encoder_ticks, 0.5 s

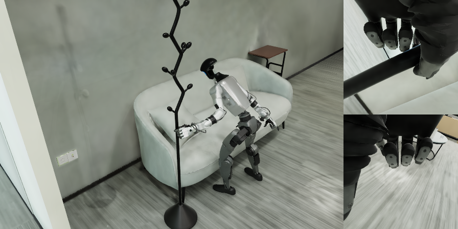R joints 5 -11 -12 88 62 3 0, -364 -214 574, 17 -2 -99, 99 3 17, 91, tips -27 -51 133, -35 -166 122, -3 -86 83, 11 -90 81, 23 -97 75. L joints -9 31 60 27 -26 -9 3, 108 543 849, 100 7 0, -7 100 -1, 9, tips 6 87 131, 7 111 133, 8 90 84, 21 93 81, 32 98 73. Camera -759 1975 1915, 46 -74 -49, -86 -51 -3
2105,1923,1908,3053,2750,2088,2049,91,-27,-51,133,-35,-166,122,-3,-86,83,11,-90,81,23,-97,75,1945,2405,2734,2350,1752,1940,2082,9,6,87,131,7,111,133,8,90,84,21,93,81,32,98,73

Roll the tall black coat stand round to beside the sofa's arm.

2105,1923,1908,3053,2750,2088,2049,91,-27,-51,133,-35,-166,122,-3,-86,83,11,-90,81,23,-97,75,1912,2438,2731,2451,1763,1888,2046,0,6,86,132,7,112,133,9,90,84,21,93,81,32,98,73
